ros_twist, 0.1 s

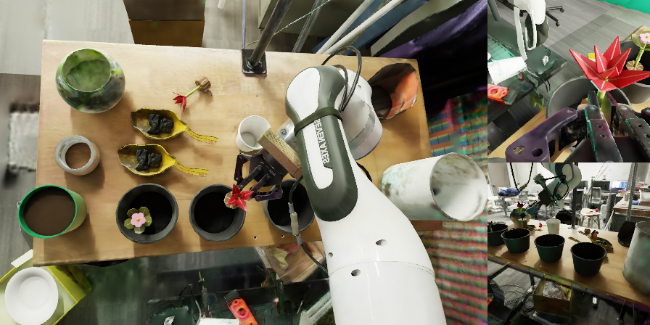R 473 86 185, -61 58 -54, 69 72 -1, 8. Camera 444 211 842, 16 -21 -97, -2 -98 21

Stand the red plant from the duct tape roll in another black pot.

twist: {linear: {x: -0.059, y: 0.056, z: -0.102}, angular: {x: 0.00, y: 0.00, z: 0.00}}
gripper: {position: 0.000}
